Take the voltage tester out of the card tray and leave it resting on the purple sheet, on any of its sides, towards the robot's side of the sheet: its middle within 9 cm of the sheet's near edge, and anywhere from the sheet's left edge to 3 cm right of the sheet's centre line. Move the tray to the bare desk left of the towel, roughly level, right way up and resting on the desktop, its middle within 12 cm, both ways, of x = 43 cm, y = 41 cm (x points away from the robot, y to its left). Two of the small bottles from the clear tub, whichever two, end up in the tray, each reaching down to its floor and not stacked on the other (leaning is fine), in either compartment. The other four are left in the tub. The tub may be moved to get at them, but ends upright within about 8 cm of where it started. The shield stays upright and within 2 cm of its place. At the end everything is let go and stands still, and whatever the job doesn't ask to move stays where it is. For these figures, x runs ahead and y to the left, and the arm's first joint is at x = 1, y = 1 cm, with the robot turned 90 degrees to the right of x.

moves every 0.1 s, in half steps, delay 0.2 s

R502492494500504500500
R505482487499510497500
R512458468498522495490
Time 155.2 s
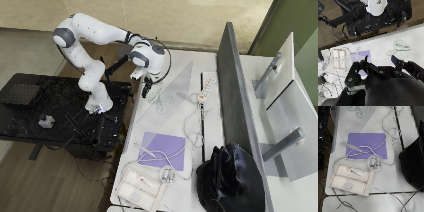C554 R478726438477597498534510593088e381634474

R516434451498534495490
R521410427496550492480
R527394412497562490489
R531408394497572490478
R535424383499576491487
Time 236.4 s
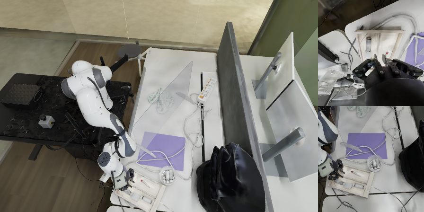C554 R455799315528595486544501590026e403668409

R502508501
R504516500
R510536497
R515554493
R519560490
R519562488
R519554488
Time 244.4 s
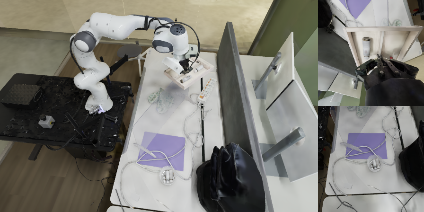C554 R540698466521596521430500571005e407637470

R456490714501446496495
R454492713501448498495
R454492713503448499495
R457498706503448499495
R460504698503450497495
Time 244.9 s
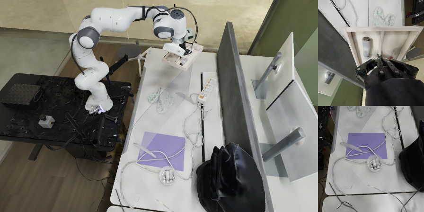C554 R534698510514596526411500547005e406637477

R466526675503454497495
R474544659503458497495
R479578629505468498495
R478606609505474498495
R475636583505484498495
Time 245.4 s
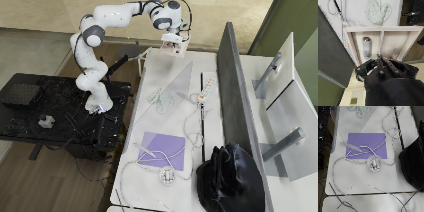C554 R526708540507596528403499526005e409638479

R471654566504488495495
R466662556504492495495
R463666552504494495495
R463664552503494497495
R463664554503496497495e562528506
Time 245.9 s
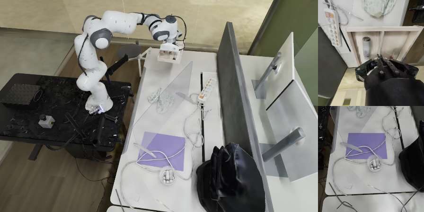C554 R521736549505595529402499522005e416640478

R466664556503496497495e574538508
R469664555503496497495
R469664555
R471664553
R473662554
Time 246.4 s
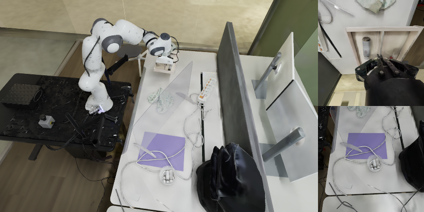C554 R513770556505596529402499520005e429647480

R476658553
R481640551
R487624546
R497592542
R507568537504500495495
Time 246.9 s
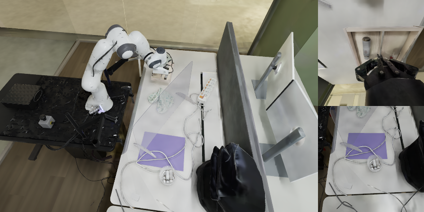C554 R505803562504596529402498520005e444660485

R516540532504500495495
R520520527504498495495
R519504522504498495495
R516496519
R515494518
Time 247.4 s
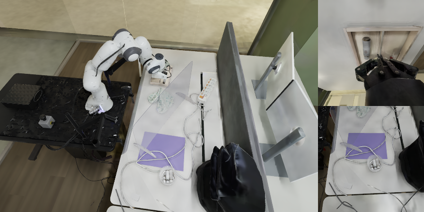C554 R504814564505595530402499520005e450669490

R513492518
R513492518
R513492518
R511492517
R509492516
R507494511
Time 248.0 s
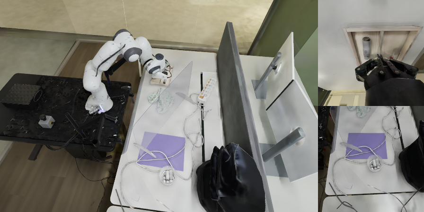C554 R505814565506595530402499520005e450669491

R504496508
hold
hold
hold
hold
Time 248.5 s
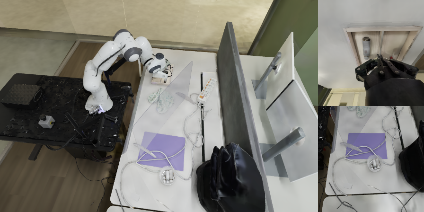C554 R506813567506595531402500520005e450670491

R498498499500500500515
R498498499500500500515
R498498499500500500514
R497498497499500502506
R496488494
R495480492
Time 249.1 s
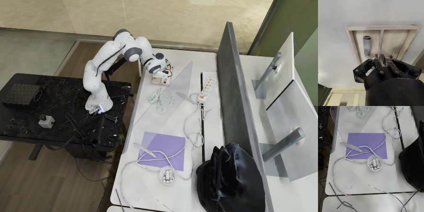C554 R506813567507595531402501520020e450669491

R491460490497500501500
R488444487495502502500
R477438498486508508500
R466436511479514511500
R456444537467522513505
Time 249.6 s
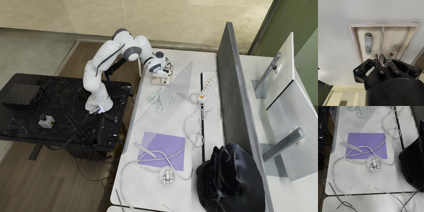C554 R507807568507595530402501521020e446666494

R454452560460528515505
R458460572459528512507
R468468569462528511500
R483480545469524508500
R496490522476520508500
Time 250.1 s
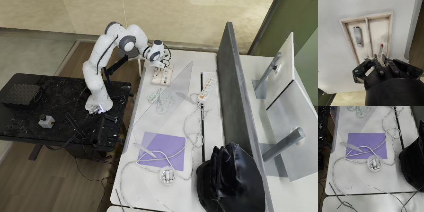C554 R498800581503599511405499532028e438662504

R506502500483514504500
R510510491488508504500
R507514486490506503500
R502514488492504504500
R500510489492504504500
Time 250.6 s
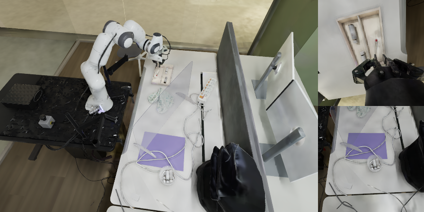C554 R498797585502600503408500538028e435663510

R499508491494504504500
R500506496495504502500
R499504497
hold
hold
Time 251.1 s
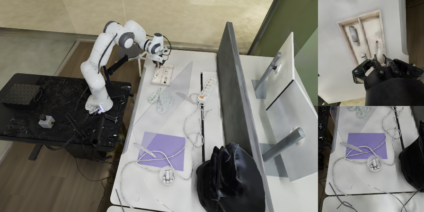C554 R498799584500600500408500540028e435664511

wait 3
R500504496
R498510493
R498526489
R496538482
R496546483503498499500
R497548486
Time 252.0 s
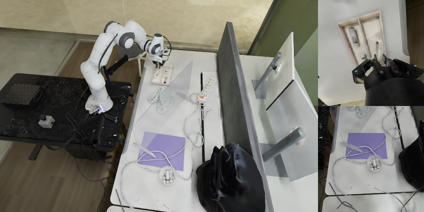C554 R498802582499600498409500540028e436665511

R496544492
R497538497
R496532499
R497530501
R499530502
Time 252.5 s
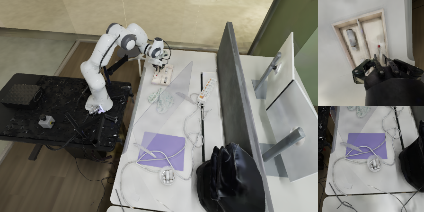C554 R498809580499600498408500540028e438668513

R499530502
R499530504
R499530504
R499524504
R500518504
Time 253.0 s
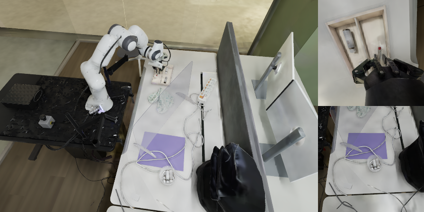C554 R497814579499600498408500540028e440671513

R502512505
R502506507
R504502508
R504502508
R504502508503500497472
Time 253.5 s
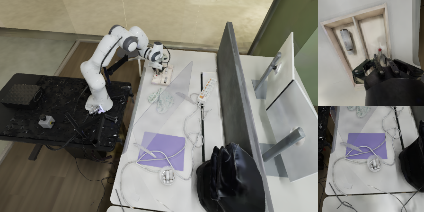C554 R496816579499600498408500540028e440672514

R504502508503500497472
R502502505503500497474
R499502504503500499484
R498502499502500501491
R499502497502500501491
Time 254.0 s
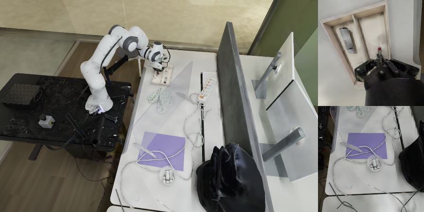C554 R497816580500600500408500540008e440672514

R497502497502500501491
hold
R497502497
R497502497
R497502497
R497502497
R497496497
R497492497
R497472497
R497450497
R496418483500496500491
R492390469499492502491
R484374430499480504491
R475368397496468505491
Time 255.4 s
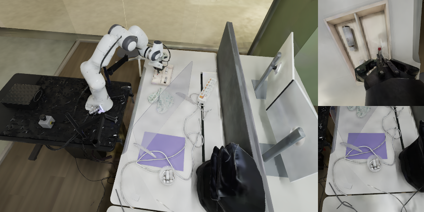C554 R499809580503600501408502538008e438667510

R468376353495456507491
R459384324495446507491
R453400307495444507491
R449410299495444507491
R447426299498450506491
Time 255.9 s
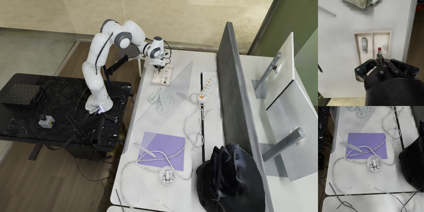C554 R500792560502600501401502516008e431654498

R448440303499454504491
R450456304499462502491
R455470308500468500491
R458478309502472501491
R462484311502474501491
